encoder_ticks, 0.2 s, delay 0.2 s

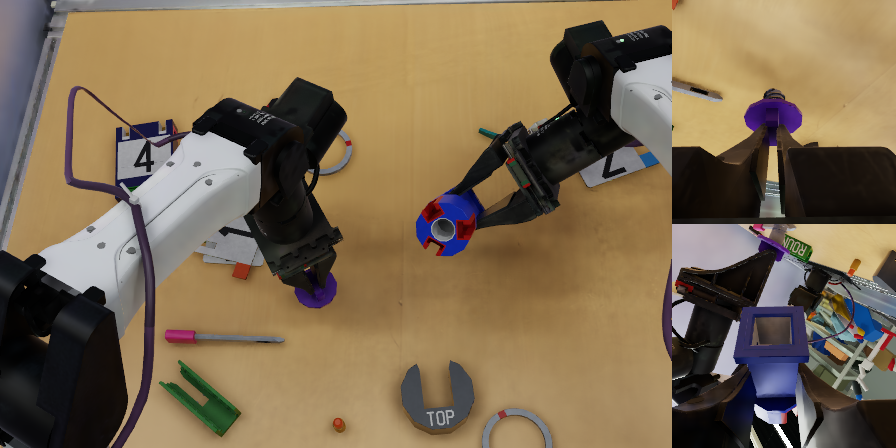R joints 16 133 112 -75 -60 51, 353 -36 147, -30 82 -48, -71 -53 -46, 31. L joints -27 112 89 -65 -1 -56, 309 123 72, 4 0 -100, 49 -87 2, 9. Camera 2 -2 854, 43 12 -90, 6 -99 -10
2225,3560,3325,1193,1367,2625,31,1742,3319,3057,1306,2034,1411,9

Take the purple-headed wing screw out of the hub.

2222,3567,3338,1178,1371,2617,16,1757,3327,3039,1314,2032,1420,0
